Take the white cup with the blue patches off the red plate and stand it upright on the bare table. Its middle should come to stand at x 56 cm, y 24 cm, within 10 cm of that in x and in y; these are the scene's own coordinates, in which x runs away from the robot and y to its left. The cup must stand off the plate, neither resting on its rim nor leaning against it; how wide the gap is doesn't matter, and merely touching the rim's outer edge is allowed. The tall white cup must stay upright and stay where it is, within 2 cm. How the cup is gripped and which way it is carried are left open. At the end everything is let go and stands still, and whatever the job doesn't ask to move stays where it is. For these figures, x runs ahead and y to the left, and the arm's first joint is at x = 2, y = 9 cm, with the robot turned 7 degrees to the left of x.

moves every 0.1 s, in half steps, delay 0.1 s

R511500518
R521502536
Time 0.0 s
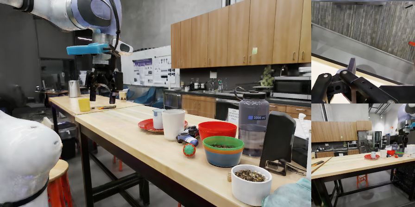C509 R456524411487599490415494552088e403462316

R540502567502500496500
R556500594503500495500
R571500619
R578500635503500495500
R585500645
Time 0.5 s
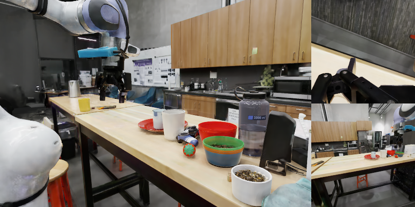C509 R463525422489599493415494552088e408458325

R587500650501500494500
R589500651501500494500
R590500652501500494500
R590500652501500494500
R590500652502500492500
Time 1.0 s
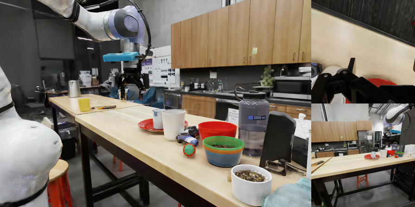C509 R478527447492600496415495552088e421452347

R592502653502500492500
R592504653502500490500
R590510652502500490500
R590514652502502490500
R582520637502502492500
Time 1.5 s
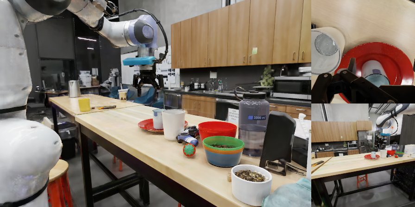C509 R493529472496600499414497551088e434454369

R573524622502502492500
R555526590501502494500
R540524565501502494500
R525512540501502494500
R515498525501502494500
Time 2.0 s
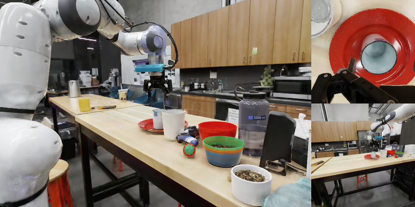C509 R503536488497600499414498551088e444461385

R508488517501502494500
R506486511
R505488509
R506490507
R504492506
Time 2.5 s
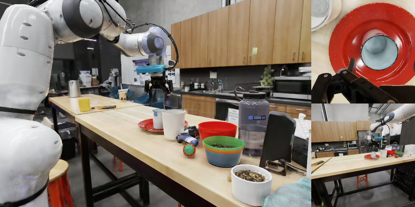C509 R504536490499600500414499551088e444462386

R502496505
hold
hold
hold
hold
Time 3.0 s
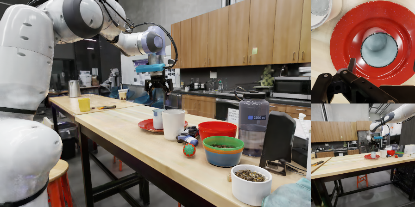C509 R504535491500600500414500552088e444462387

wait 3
R500508500
R500516500
R499536502
R499552502
R498570499
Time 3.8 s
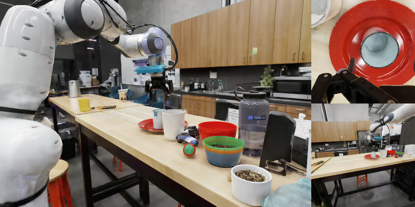C509 R504537492500600499414500552088e445463387

R497580497
R494580493
R494576493
R493560490
R493546490
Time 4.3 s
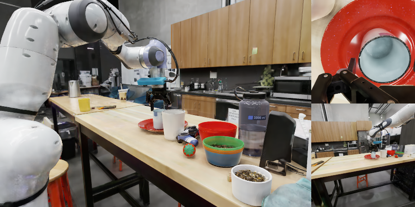C509 R505551492500600499414500552088e446465390

R493526490
R493512490
R494504493
R494502493
R495502491
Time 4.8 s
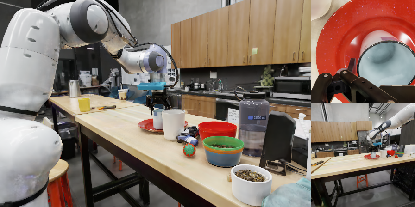C509 R505555492500600499414500552088e446465390

R495502491
R495502491
R495500491
R495496491
R494494493
R496494494
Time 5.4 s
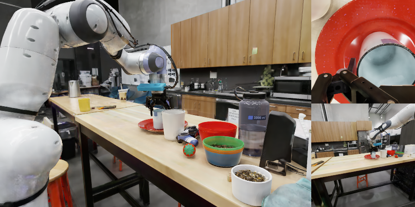C509 R504556492500600499414500552088e446465390

R499496497
hold
hold
hold
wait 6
R501502503499500502460
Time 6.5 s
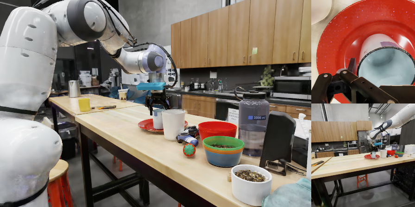C509 R504555491500600500414500552088e446464389

R501502503499500502460
R501500503499500502460
R501500503499500502460
R501484503499500502460
R501468503499500502460
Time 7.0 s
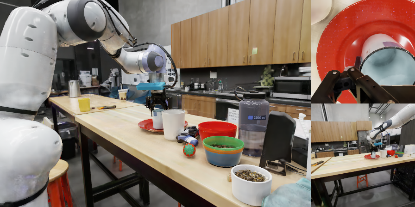C509 R504555491500600500414500552073e445464389

R496440500499500502460
R489418499
R454418490
R418426477
R379448466
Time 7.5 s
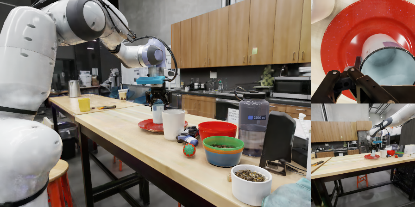C509 R503548492500600500414500552073e444463388

R357466456
R347482445
R348488438
R362496441
R376502445
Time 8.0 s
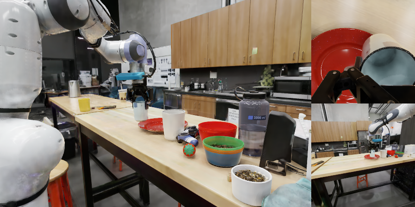C509 R478544488499600498414500551073e436458379

R406518452
R428532460
R457538469
R476536476
R487520481
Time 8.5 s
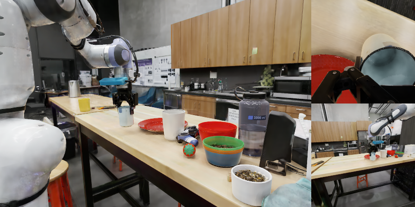C509 R463549483499600498414501551073e431455373

R492504485
R492492490
R493486490
R493486490
R493488490
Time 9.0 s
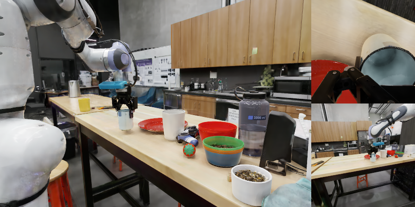C509 R463552482500600498414501551073e430454372

R493492492
R494496495
R496500500
R497504503
R498504504
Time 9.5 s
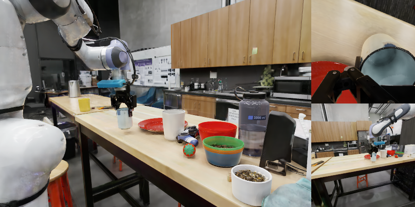C509 R462550481500600499414501552073e429454369

R500504504
R500502504
R502502505
R502502505
R502502505
R502502505
R502502505
R502512505
R502520505
R503526503
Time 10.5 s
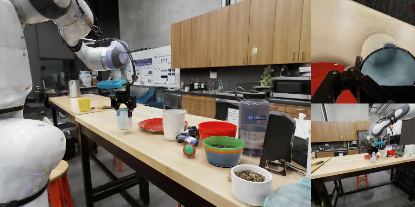C509 R462551481500600500415500552073e429454370

R502530501
R501526498
R501522498
R500512496
R500506496
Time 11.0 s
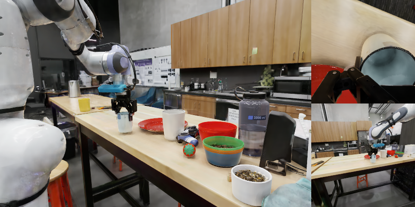C509 R462556482499600499415500552073e430454372

R500502496
R500500496
R501500494
R501500494
R501500494
R501500494
R501500494
R501500494
R501500494
R501500494
R500500496
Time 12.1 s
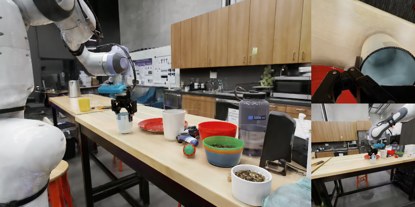C509 R462556482499600500415500552073e430454372

hold
hold
R501500498500500500515
R503500499500500500515
R503500499500500500515
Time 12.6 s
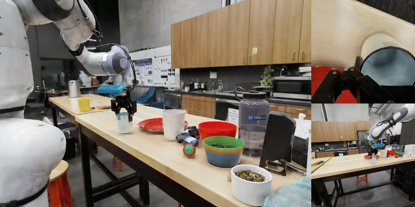C509 R462556481499600500415500552077e430454371

R502500501500500500509
R501480503
R501464503
R499432502
R499408502
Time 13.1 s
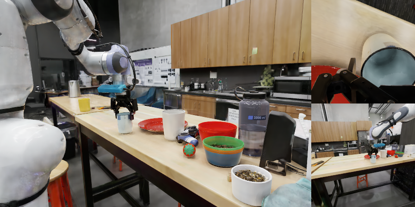C509 R462555481500600500415500552088e430454370

R499390502
R499384502
R498398504
R500416504
R499450506
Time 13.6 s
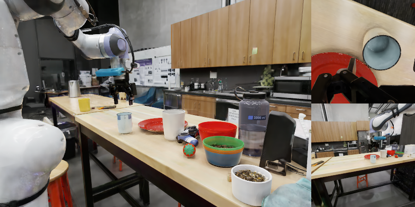C509 R462536481501600501415500552088e428453366

R499476506
R499492506
R500498504
R499498506
R501498507
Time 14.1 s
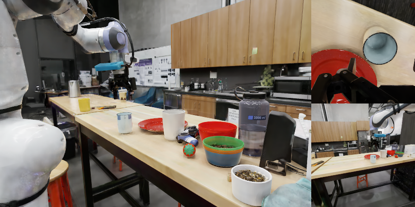C509 R462531481501600501415500552088e427453365

R500498509
R500500509
R500502509
R499502506
hold
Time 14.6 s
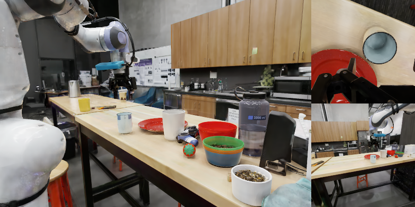C509 R462531481500600500415500552088e428453366

hold
hold
hold
hold
hold
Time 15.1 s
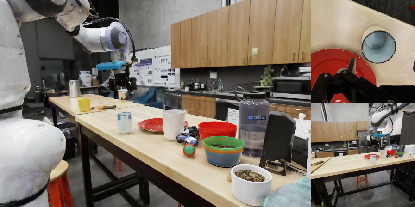C509 R462531482499600499415500552088e428453367

hold
hold
hold
hold
hold
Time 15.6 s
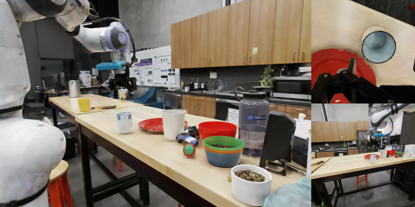C509 R462531482499600499415500552088e428453367

hold
hold
hold
hold
hold
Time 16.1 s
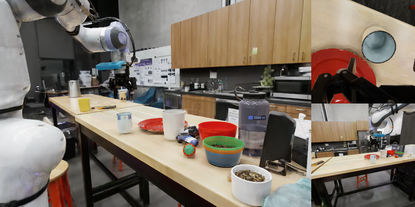C509 R462531482499600500415500552088e428453367

hold
R499502497
R499504497
R501504498
done
